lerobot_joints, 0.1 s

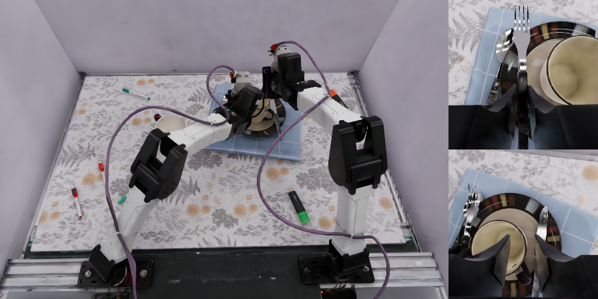R joints 14 122 98 -11 0 6, 567 -156 121, 79 19 -58, 19 -98 -7, 33. L joints -42 140 114 -12 -36 -25, 522 -47 77, 87 1 -49, 2 -100 1, 13. Camera -101 15 831, 52 -2 -86, -2 -100 1
{"right_j1.pos": 14.3, "right_j2.pos": 122.0, "right_j3.pos": 97.6, "right_j4.pos": -11.2, "right_j5.pos": 0.3, "right_j6.pos": 6.0, "right_grip.pos": 36, "left_j1.pos": -42.3, "left_j2.pos": 139.6, "left_j3.pos": 113.8, "left_j4.pos": -11.5, "left_j5.pos": -36.1, "left_j6.pos": -24.6, "left_grip.pos": 15}

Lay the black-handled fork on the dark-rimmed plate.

{"right_j1.pos": 14.7, "right_j2.pos": 123.0, "right_j3.pos": 94.9, "right_j4.pos": -8.3, "right_j5.pos": 1.0, "right_j6.pos": 6.5, "right_grip.pos": 36, "left_j1.pos": -42.6, "left_j2.pos": 140.7, "left_j3.pos": 111.6, "left_j4.pos": -10.0, "left_j5.pos": -35.9, "left_j6.pos": -24.5, "left_grip.pos": 0}
